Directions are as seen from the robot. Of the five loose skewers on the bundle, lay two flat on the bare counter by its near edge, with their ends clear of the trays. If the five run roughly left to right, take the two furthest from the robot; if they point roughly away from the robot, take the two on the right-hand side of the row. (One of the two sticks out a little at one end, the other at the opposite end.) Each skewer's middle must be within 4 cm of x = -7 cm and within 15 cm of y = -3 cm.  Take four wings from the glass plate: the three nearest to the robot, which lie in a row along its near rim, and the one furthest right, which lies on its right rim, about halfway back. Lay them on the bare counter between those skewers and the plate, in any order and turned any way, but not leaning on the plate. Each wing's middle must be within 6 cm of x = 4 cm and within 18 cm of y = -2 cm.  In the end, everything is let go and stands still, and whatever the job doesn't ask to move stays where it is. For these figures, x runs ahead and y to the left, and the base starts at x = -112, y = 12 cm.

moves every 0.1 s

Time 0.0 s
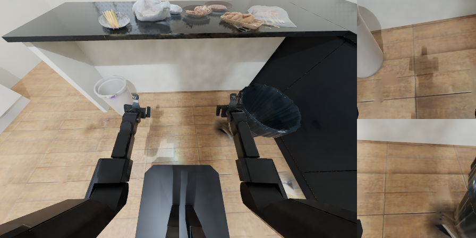C560 R578632350511555583599485496099e581607233 L439633349491556582599517500099e433606233

R500493500e500493500 L500493500e500493500
R499488499e500486499 L501484501e500486500
R499481499e500479499 L501477501e500479500
R500476499e500474499 L501472500e500474500
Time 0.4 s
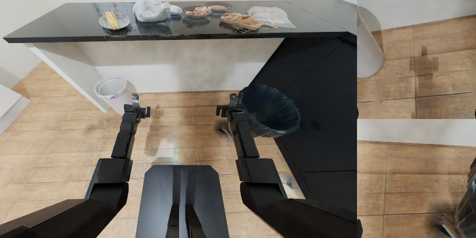C560 R578631350511555583599485496099e581606233 L439633349491556582599517500099e433606233

R500472499e500470499 L501468500e500470500
R500468499e500466499 L501464501e500466500
R500463499e500462499 L501461501e500462500
R500459500e500458499 L501457501e500458500
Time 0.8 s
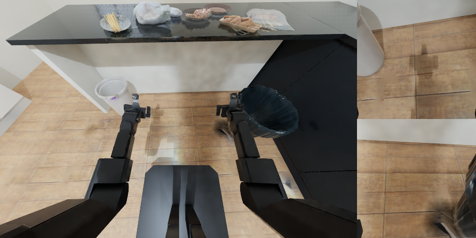C560 R576628345512556582599485495099e577604228 L436630346491558581599516499099e429604230

R500459501e500454499 L501456501e500454499
R501459500e499450499 L499456502e501450499
R500459501e498447499 L499456502e502447499
R500458501e497443499 L500456502e503443499
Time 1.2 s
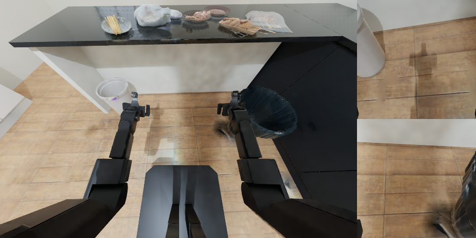C560 R578627346512556582599485496099e582606230 L439629346490558581599516500099e432606230

R500458501e496439499 L500454502e504439499
R500457502e494436499 L500454503e505435499
R500464502e493439499 L500461503e506439499
R500470503e492442499 L500468504e508442499
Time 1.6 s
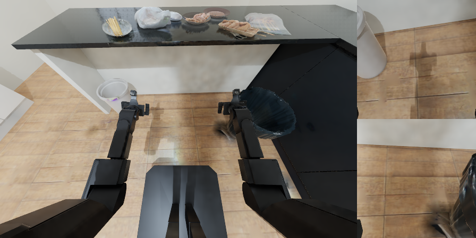C560 R579623352511556582599485497099e585606235 L440626349489558581599516501099e433605233

R500469502e492438498 L500466503e508439499
R501473501e492441498 L499469502e508441499
R500468501e492437498 L499465503e508437499
R501472501e492440498 L499468502e508440499
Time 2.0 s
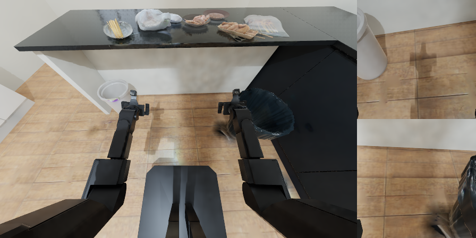C560 R577625349512556582599485496099e581607233 L437627348491557581599516500099e429607233

R500467502e492436498 L500464503e508436499
R501471501e492439498 L499467503e508439499
R500473502e492442498 L500469503e508442499
R501469502e492438498 L499466503e508439499
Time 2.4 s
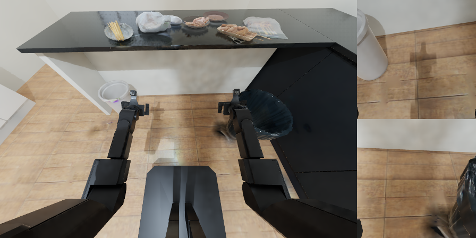C560 R572622346511555583599485497099e578604230 L433624345490557581599516500099e425604229

R501473501e492441498 L499469502e508441499
R501469501e492437498 L499465503e508437499
R501472501e492440498 L499468502e508440499
R501468502e492436498 L499464503e508437499
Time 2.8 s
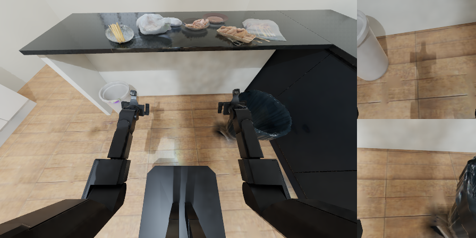C560 R576621349512556582599485496099e581604232 L437624348491558581599516500099e428603232

R501471501e492439498 L499467503e508440499
R501473502e492442498 L499470503e508443499
R501470501e492438498 L499466503e508438499
R501473501e492441498 L499469502e508441499
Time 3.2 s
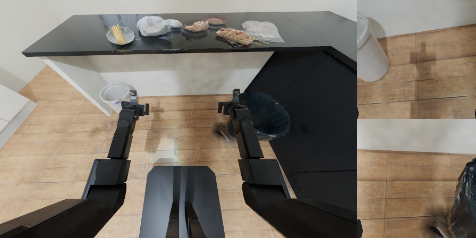C560 R575623351512555583599485496099e580606234 L436626350491557582599516500099e428606234

R501469501e492437498 L499465503e508437499
R501472501e492440498 L499469502e508441499
R501467502e492436498 L500464503e508436499
R501471501e492439498 L499467502e508440499
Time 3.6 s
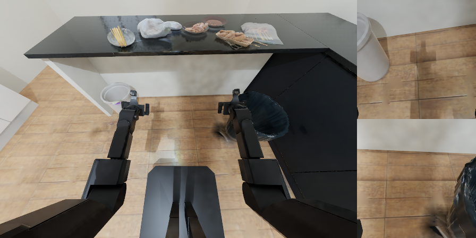C561 R578626348512556582599485496099e583608232 L439628347490558581599516500099e431608231

R501473502e492442498 L500470503e508443499
R501469501e492438498 L499466503e508438499
R501473501e492441498 L499470502e508442499
R501469501e492437498 L499465503e508438499
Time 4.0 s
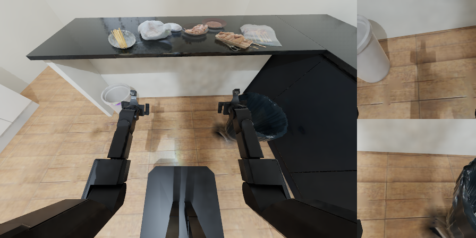C560 R573622351512555582599485496099e578604234 L433624350490557581599516500099e425604234

R501472501e492440498 L499469502e508441499
R500468501e492436498 L499464503e508437499
R501471501e492439498 L499467502e508440499
R500473502e492442498 L499470503e509443499
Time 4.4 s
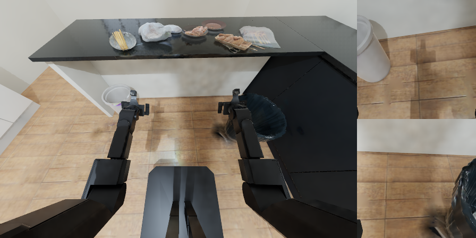C560 R580623350513555582599485495099e584605233 L441625351492557581599516499099e431605235

R501470501e492438498 L499466503e508439499
R501473501e492441498 L499470502e508441499
R501469501e492437498 L499465503e508437499
R501472501e492440498 L499469502e508440499
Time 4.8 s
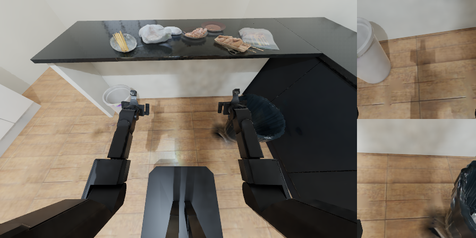C560 R579619352512555582599485496099e583602236 L440622352491557581599516499099e431601237

R501468501e492436498 L499464503e509437499
R501471501e492439498 L499468502e509440499
R501474502e492442498 L499470503e509443499
R501475501e492443498 L499471503e508444499
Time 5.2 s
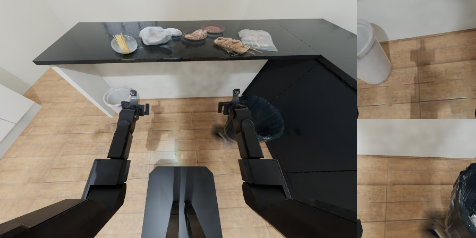C559 R579621349513555583599485495099e582604232 L440623350492557582599516499099e430603234

R501478500e492446498 L499474502e508446499
R501480500e492449498 L499476502e508450499
R501484500e492452498 L499479501e508452499
R500487499e492455498 L500483500e508455499
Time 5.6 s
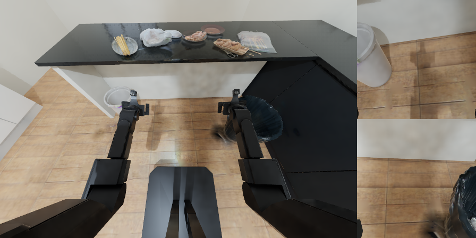C560 R575624353511554584599485497099e580606236 L435626352491556583599517500099e427606235

R500487499e493458498 L501483500e508458499
R500487499e493461498 L500483500e507461499
R500486499e493464498 L500483500e507464499
R500486499e493467498 L501483500e507467499
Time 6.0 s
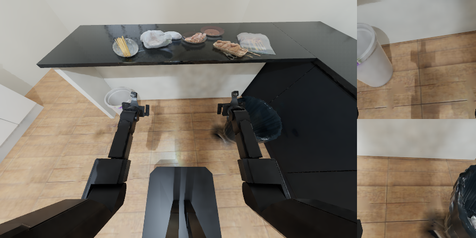C560 R576628350511555583599485497099e580607233 L435629350491556582598517499099e428606233

R499485499e494470499 L503484500e507470499
R499485499e496472499 L503484500e506473499
R500484500e497475499 L501484500e504475499
R500484500e498478499 L500484500e502477500
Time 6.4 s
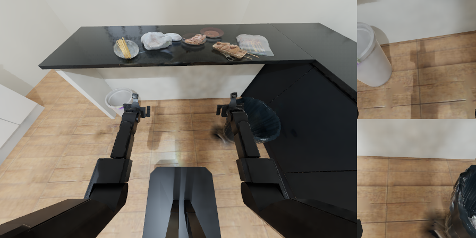C560 R578630349511555583599486496099e581606232 L438632348491556582599517499099e432606231

R500484499e499480499 L500484500e501480500
R500485500e499483499 L501485500e501483500
R500487500e499486500 L500488500e501486500
R500490500e500489500 L501490500e501489500
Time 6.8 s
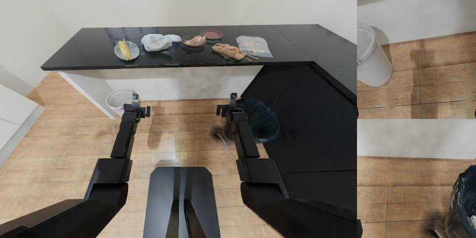C560 R578631351511555583599486497099e582606234 L438632350490557582599517500099e432606233

R500493500 L500493501
R499495501 L501495502
R499497501 L501498501
R499497501 L501498501
R500498501 L501498501
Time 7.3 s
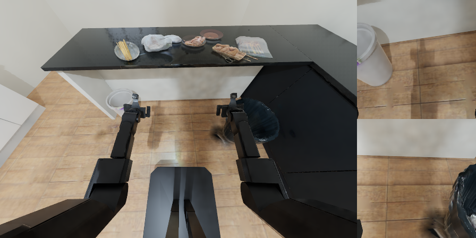C559 R573626350511556582599486497099e577602233 L434627348490557582599517500099e428601232

R500498501
hold
hold
R505490492495494497500 L487491501495498498493
R510482484491488495500 L473484502491495496493
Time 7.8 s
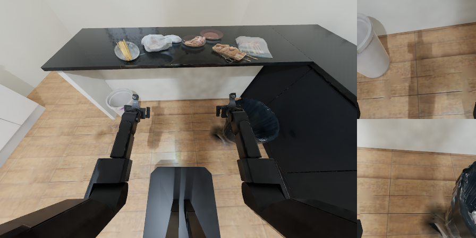C559 R572626348506561579599485504099e580601232 L433629347491564576599513500094e427601233

R521470482492487493492 L461469510493493497490
R523471481491488492492 L454462513494493499493
R519471482492487493492 L456464511494494499490
R519472481492487493500 L459470508492494497493
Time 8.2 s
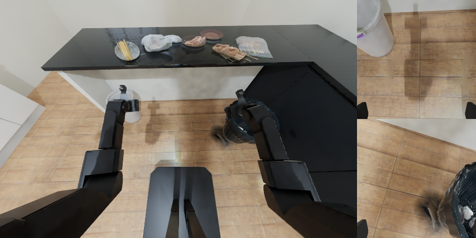C559 R577618341497571570595480524090e594595231 L421622349489574567599509506082e422599239

R522473481491488492493 L459470508492494497490
R520473481491488493495 L457470509492494498493
R519472484492487493494 L456473507491493498490
R520471485492487493500 L456477506490493497493
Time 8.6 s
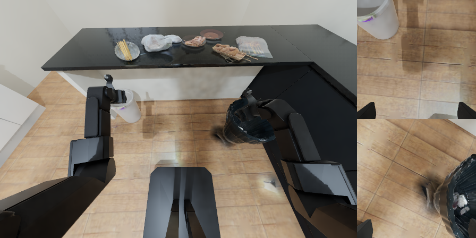C559 R584610330491584554585478549081e610585230 L407611351490584553599504514067e415593249

R521469487492488492494 L457477506490493497490
R520468487492488492495 L456476506490493498493
R518470486491487493493e542451508 L457477505490493497490
R517473485491486492500e543444509 L457478504489492496493e470468522
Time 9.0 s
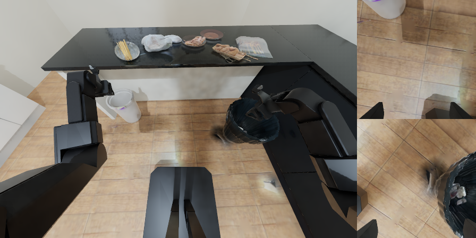C559 R590600323489592539572481566072e624570233 L393603352492592538598500521053e406583259

R521474483490486489494 L457478504489492496490e447449516
R515474483490486493500 L455477503488493499493
R513475484491486494494e527445508 L448478499486494503490
R519476484490488492496e526439508 L453479500486494500493
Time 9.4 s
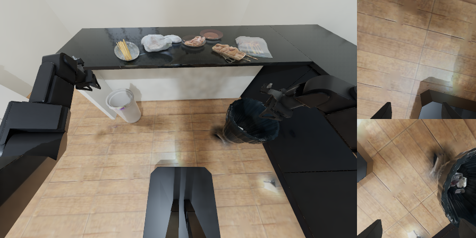C559 R594592316489596524558487581065e634553236 L382595354496597525596496528042e388564264

R524475482489487490494 L455481499486493500490
R518476484490487493495 L451480498486492500493
R518479483489488493493e513441509 L451480497487491499490
R526476482489489491500e511433508 L449479496487490500493
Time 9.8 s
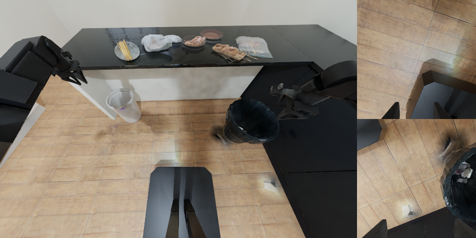C559 R600582306497600504535497594056e641531239 L369586356501600506594497535026e381537274

R520484491494495494500 L463488494491492500500
R511496499498501497500 L475496492496494502500
R503503499 L490504493498497501500
R502502500 L494503494
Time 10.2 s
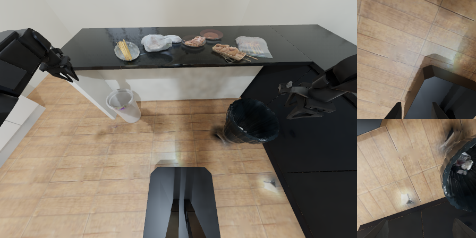C559 R604578305501600502532498595055e642522240 L363583356501600503592498540025e382529278

R502502500 L494503494
R502502500 L494503495
R502502500 L494503495
L495502495
L496501496
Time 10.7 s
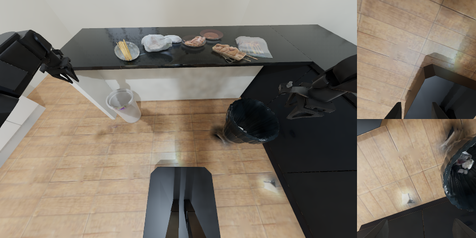C559 R604579305501600502533498594055e642522240 L362584355501600501591499541025e381529278

L496499498
L499498500
hold
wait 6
Le499485502
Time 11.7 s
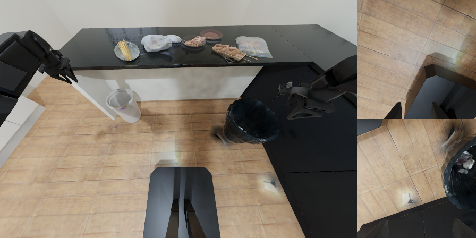C559 R605579305501600501533498594055e642522240 L361584355500600501591499541025e381529278

Le499470505
L492494498499501504500e501462508
L493494498e504461509
L494497498e509463512
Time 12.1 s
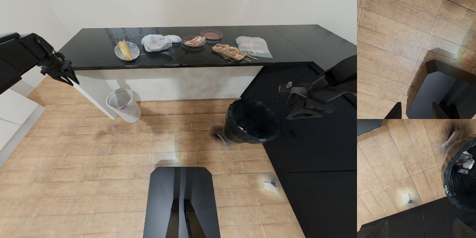C559 R604579305501600501533498594055e642522240 L362587353500600497592501540025e382518281

L495493503503498501500e514460516
L496489506504498499500e519456519
L493489504504497501500e525455523
L493490504504497501500e522462520
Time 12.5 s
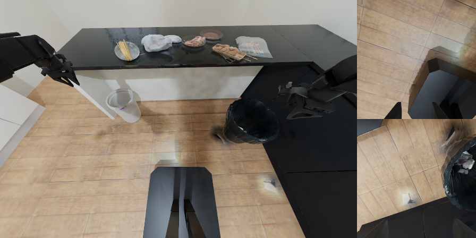C559 R604579305501600501533498594055e642522240 L362587352501600496592501539025e385511284

L494489506504497501500e520468517
L496488508505497501500e517474515
L496487509505497501500
L494486508504497501500
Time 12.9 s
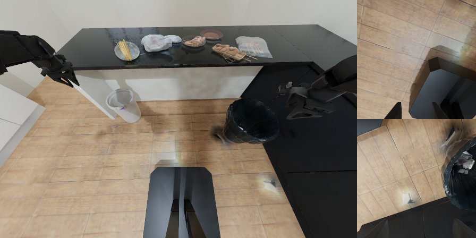C559 R604579305501600501533498594055e642522240 L362587352501600496592501538025e388507287

L496488508505497500500
L496489509506496500500
L497489509506496500500
L498489509505497500500
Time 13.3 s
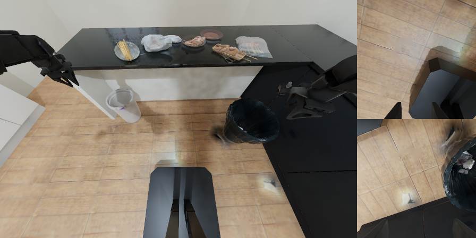C559 R604579305501600501533498594055e642522240 L361587352500600497592502539025e388507287

L498489508505497500500
L501493506503497499500
L501498502
hold
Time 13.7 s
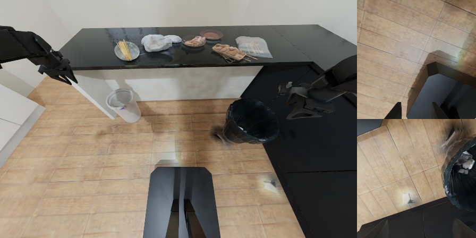C559 R604579305501600501533498594055e642522240 L361585354500600499591501540025e389505288

L500498501
hold
hold
B505499500
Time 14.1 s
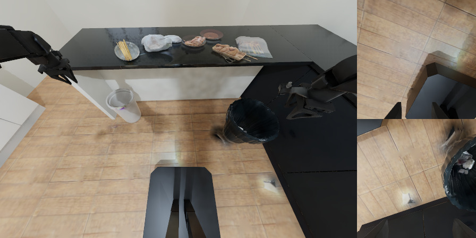C559 R604579305501600501533498594055e642522240 L361585354500600500591500541025e389505288

B510499500
B515498500
B519498500
B520497500
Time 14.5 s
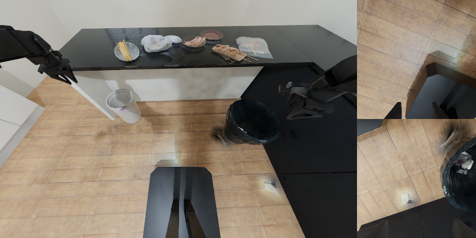C560 R607583306501600501533498594055e645526240 L364588355500600500591500541025e392508289

B520497500
B520496500
B520496500
B520496500
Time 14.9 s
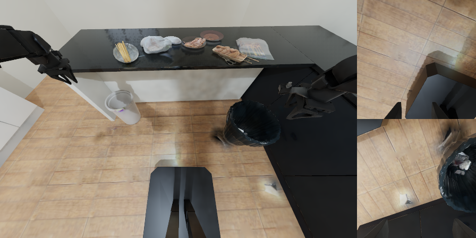C559 R610584305501600501534499594055e647527240 L366589356500600500592500540025e394509290

B520496500
B520497500
B520497500
B520497500
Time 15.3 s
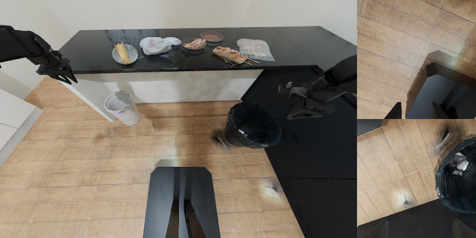C560 R610582303501600501534499594055e648526238 L367588354500600500591500540025e395508287

B520496500
B520496500
B521496500
B521496500
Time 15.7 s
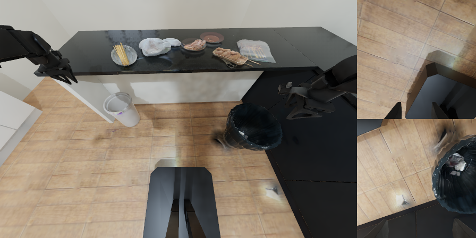C560 R607580302501600501534499594055e644523236 L364586354500600500592500540025e392506288

B521497500
B520497500
B520497500
B520496500
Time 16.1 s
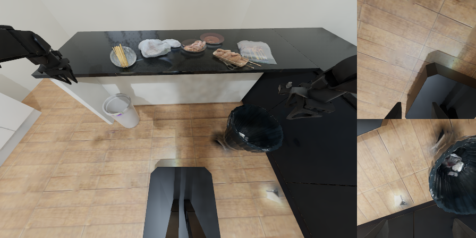C560 R605585304501600501534499594055e642528238 L362591356500600500592500540025e390511289

B520496500
B520496500
B520496500
B520496500
